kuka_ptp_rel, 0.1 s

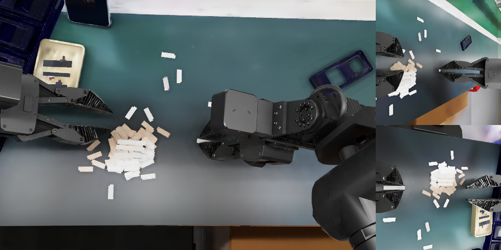R joints 19 -54 6 -107 5 7 64, 284 -278 35, 4 53 -85, 100 -7 1, 5. L joints -31 32 -71 -96 20 18 -30, 308 -123 54, -2 -83 -56, -100 3 0, 21. Camera 156 -209 850, 18 -5 -98, 1 -100 5

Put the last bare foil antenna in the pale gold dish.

R: PTP_REL {A1 0.15, A2 0.20, A3 -0.08, A4 0.46, A5 -0.50, A6 -1.08, A7 0.05}
R: GRIP(0.0)
L: PTP_REL {A1 0.30, A2 -0.66, A3 -0.24, A4 0.64, A5 -0.24, A6 -0.33, A7 0.28}
L: GRIP(22.1)
